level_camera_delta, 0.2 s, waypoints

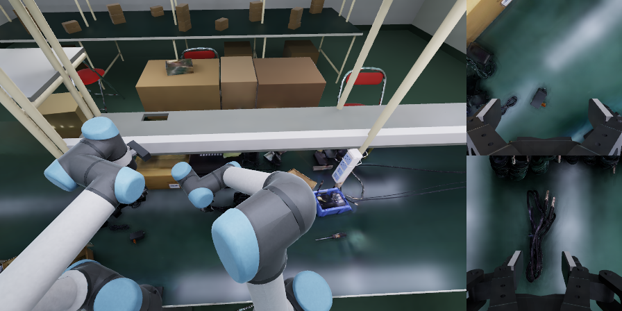R -110 903 480, 31 95 1, 4 0 -100, 39. L -355 650 418, 0 100 1, 78 1 -63, 85. Camera 967, 0 75 66, 100 0 0

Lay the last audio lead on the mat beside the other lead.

R499498501500500500501 L500500500
